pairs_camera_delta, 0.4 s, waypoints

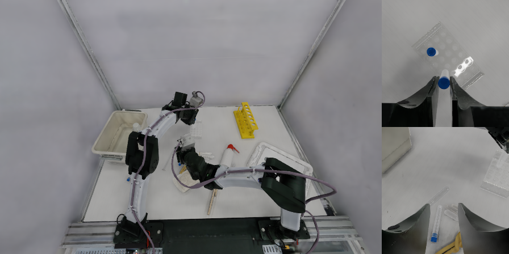R -47 103 766, -42 -58 70, 91 -34 26, 33. L 13 -40 911, 54 0 84, 71 53 -46, 11. Camera 802, -2 -63 -77

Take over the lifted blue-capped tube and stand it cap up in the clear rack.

R: grip=+1 | L: position x=+3 y=-3 z=+3 rotation rx=+1.1 ry=+0.0 rz=-0.5 grip=-11
